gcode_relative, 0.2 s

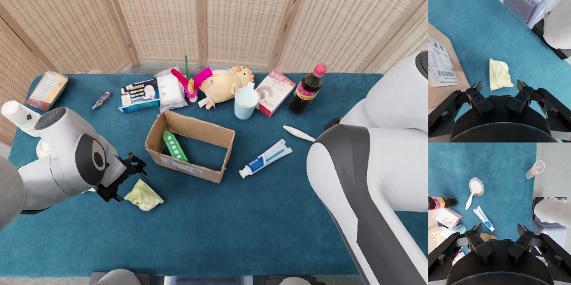R 326 -252 306, -3 -1 -100, -100 1 3, 85. L 301 238 82, -22 -27 -94, -77 64 0, 85. Camera 157 -7 858, 36 1 -93, 4 -100 1

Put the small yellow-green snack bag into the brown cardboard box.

T2 G91 G1 X-5.0 Y-6.4 Z-19.7 A0.0 B0.0 C0.0 S85.0
